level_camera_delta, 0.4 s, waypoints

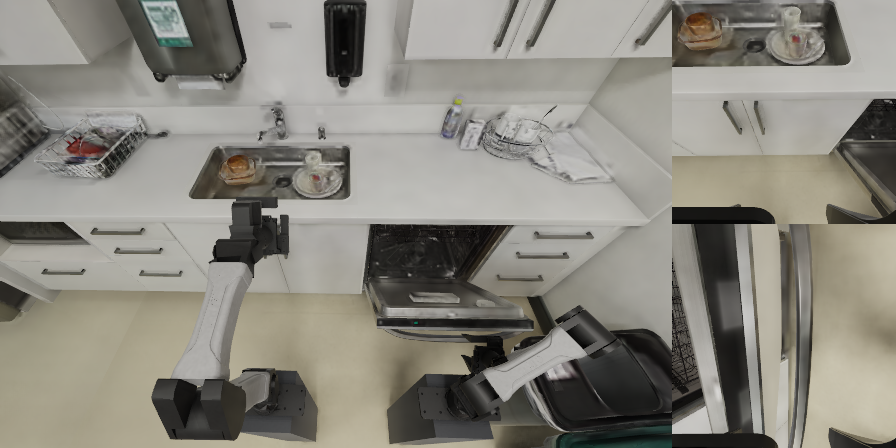R 442 1047 291, 1 76 65, -2 65 -76, 74. L -191 623 445, 3 65 76, 100 0 -4, 74. Camera 855, -1 77 64, 100 2 0

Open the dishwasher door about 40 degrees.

R499502498498500501500 L500500500
